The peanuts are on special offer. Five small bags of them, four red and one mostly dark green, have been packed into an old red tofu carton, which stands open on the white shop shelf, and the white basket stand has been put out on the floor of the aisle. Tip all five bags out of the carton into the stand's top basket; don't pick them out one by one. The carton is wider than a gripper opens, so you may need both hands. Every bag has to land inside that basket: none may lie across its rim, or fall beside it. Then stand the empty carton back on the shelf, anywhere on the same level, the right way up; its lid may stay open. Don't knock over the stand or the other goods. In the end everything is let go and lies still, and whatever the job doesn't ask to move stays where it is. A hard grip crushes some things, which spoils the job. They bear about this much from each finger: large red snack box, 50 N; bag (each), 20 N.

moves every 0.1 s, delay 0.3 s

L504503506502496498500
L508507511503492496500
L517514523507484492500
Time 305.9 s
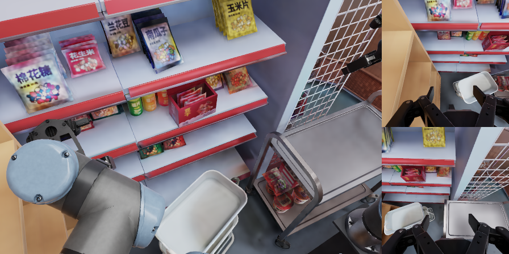C553 R626642416476587544589501546088 L441644321478588542589501546088

L525521533510477488500
L533528545513469483460
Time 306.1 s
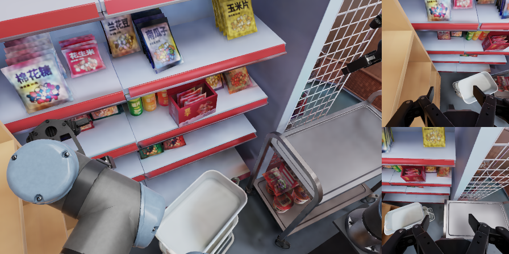C553 R626642416476587544589501546088 L441644321478588542588500547088

L539533553515463480460
L543537558517459478460
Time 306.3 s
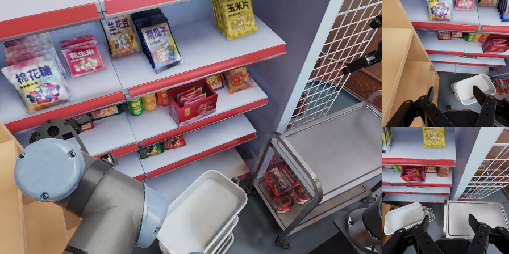C553 R626642416476587544589501546088 L442645323478588543586497552088

L546539561518457477490
L547540563519455477460
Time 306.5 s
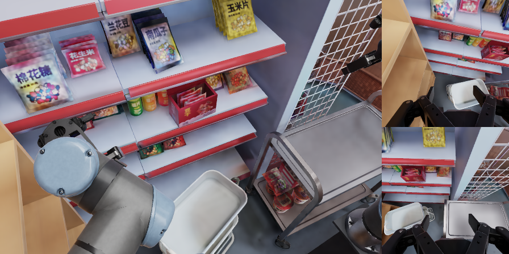C553 R626642416476587544589501546088 L446648328478587545578489561088

L548540564519455476469
L549540564519455476482
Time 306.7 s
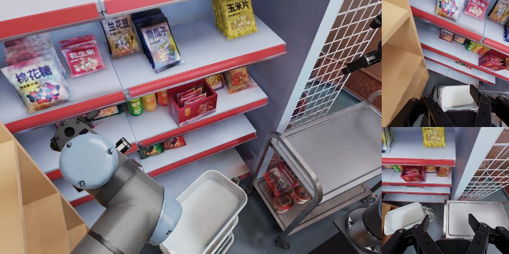C553 R626642416476587544589501546088 L451653335478586547566478572069

L549540565519455476482
L550540565520455475489
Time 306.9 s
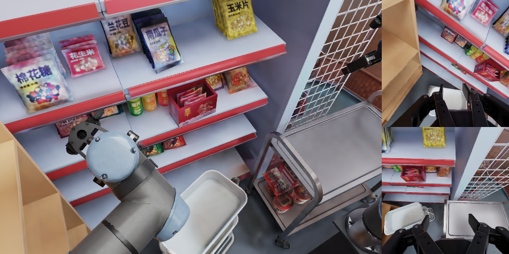C553 R626642416476587544589501546088 L456658343477584549549466580047

L550540565520455475500
L550541564520456474500
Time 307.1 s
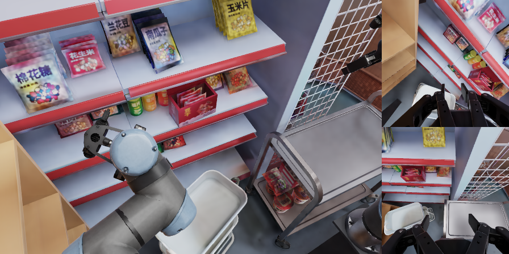C553 R626642416476587544589501546088 L461662350476582551530456585036

L550541564520456473500
L549541564521457473500
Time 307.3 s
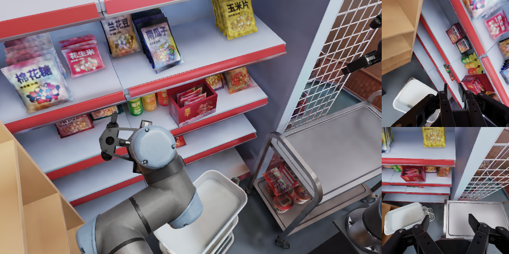C553 R626642416476587544589501546088 L467667358474581553509447584030

L549541564521458472500
L549540565522459472500
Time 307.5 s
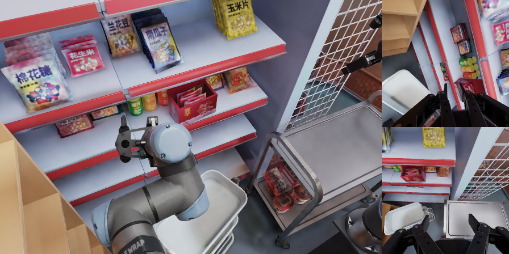C553 R626642416476587544589501546088 L472672366472579555487440579030

L549540565523459471500
L549540565523460471500
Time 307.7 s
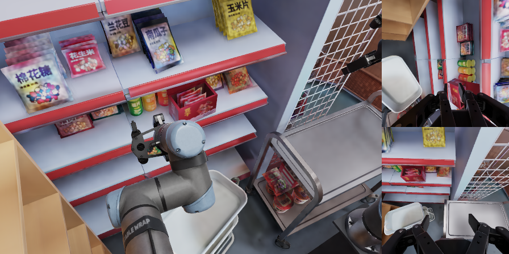C553 R626642416476587544589501546088 L478677374471577556467437570030

L549540565523460471500
L546541565523461470500
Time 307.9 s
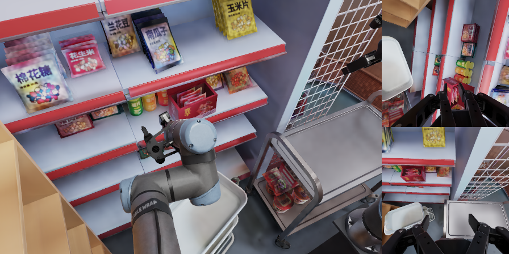C553 R626642416476587544589501546088 L484682382470576558448436557030

L543541566523461470500
L534542568523461470500
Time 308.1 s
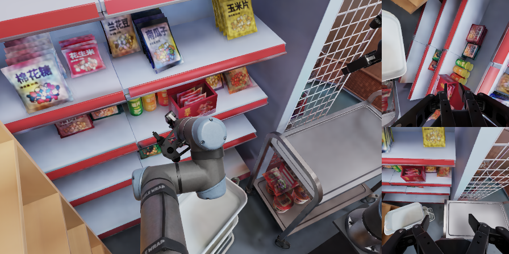C553 R626642416476587544589501546088 L489686390468574560432438540030

L526542571522462470500
L511544575521463471500
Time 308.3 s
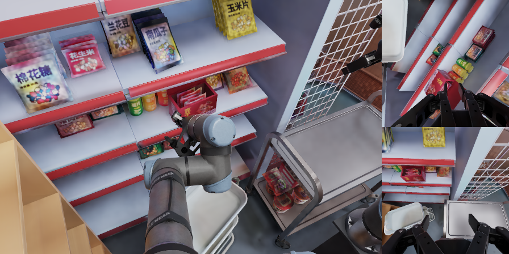C553 R626642416476587544589501546088 L495691398467572562420444522030

L498545578520464470500
L484544578518467472500
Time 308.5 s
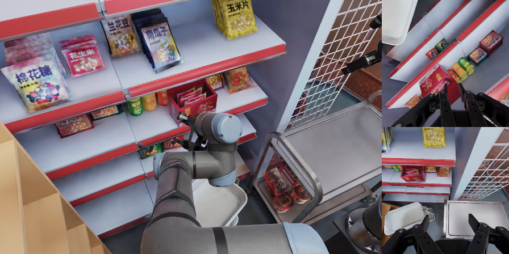C553 R626642416476587544589501546088 L499696406466570563412453504030

L474543577517470473500
L472536566514475477500
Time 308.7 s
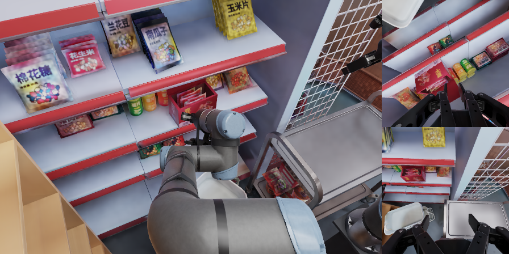C553 R626642416476587544589501546088 L501701415464568564407465486030

L473531555511480481500
L480521538508487487500
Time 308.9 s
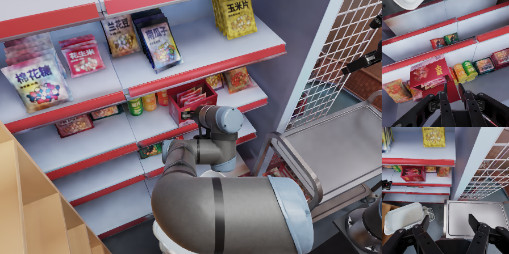C553 R626642416476587544589501546088 L500706424463567564407478470030

L487513524505492492500
L493507513502495496500
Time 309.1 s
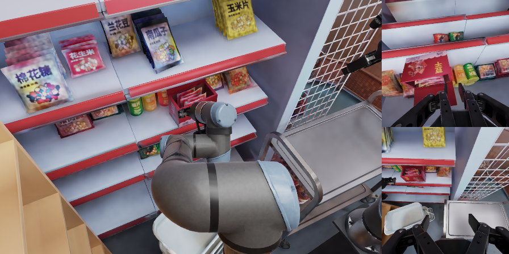C553 R626642416476587544589501546088 L496711432463567564410490459030

L496504507501498498500
L498502503
